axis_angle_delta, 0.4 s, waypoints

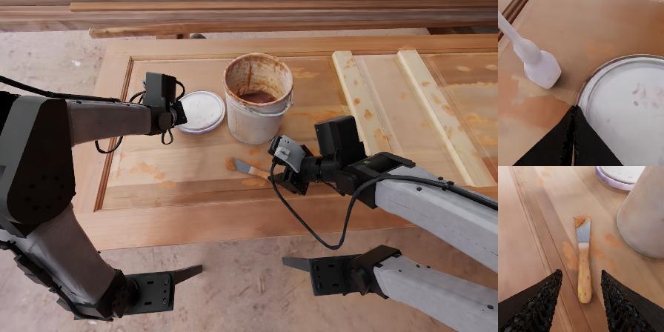R 257 -101 78, 32 59 -74, 88 -47 0, 51. L 499 210 23, 65 19 -74, 26 -97 -2, 3. Camera 67 1 558, 40 -6 -92, -8 -100 3

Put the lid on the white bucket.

right position: -0.1 0.1 -0.9; rotation: -0.53 0.66 0.54 1.7; gripper: 5.0
left position: 3.5 -0.5 9.8; rotation: 0.18 0.02 0.98 18.4; gripper: 0.0
